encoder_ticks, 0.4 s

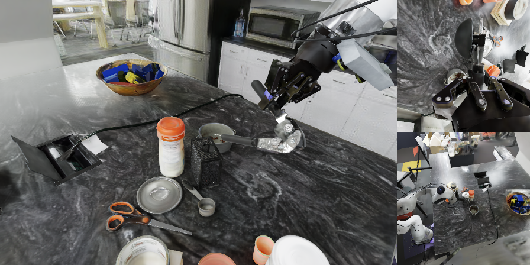R joints 4 -32 8 -142 14 138 41, 479 127 265, 42 19 -89, 54 73 41, 31. Camera 384 575 489, 43 -69 -58, -83 -55 5
2091,1685,2143,428,2212,3615,2516,31

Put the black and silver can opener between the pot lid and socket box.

2008,1871,2279,704,2102,3559,2782,0
